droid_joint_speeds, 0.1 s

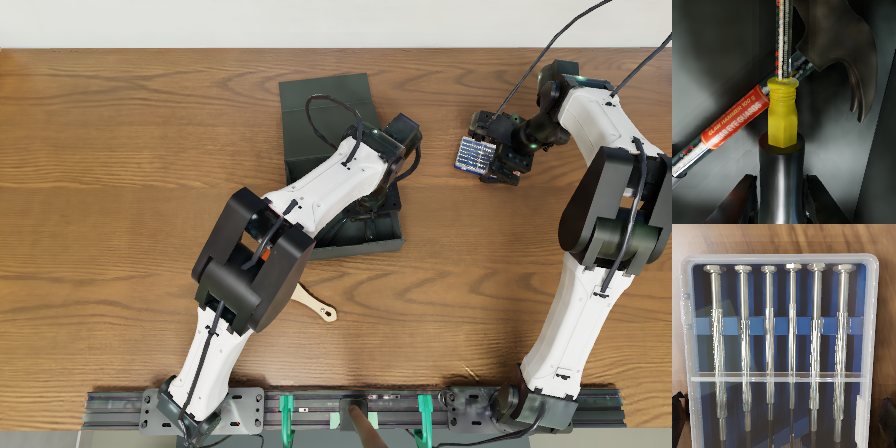R joints -10 138 109 -59 -18 -83, 473 -290 16, 9 29 -95, 95 -33 -1, 90. L joints -39 130 102 -59 3 -45, 343 -30 35, 0 -6 -100, 12 -99 6, 19. Camera 64 34 789, 33 0 -94, 0 -100 0

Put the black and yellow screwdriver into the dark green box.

[0.01, -0.03, -0.08, 0.00, 0.05, 0.02, 0.05, 0.00, 0.01, 0.01, -0.01, 0.01, 0.00, 1.00]
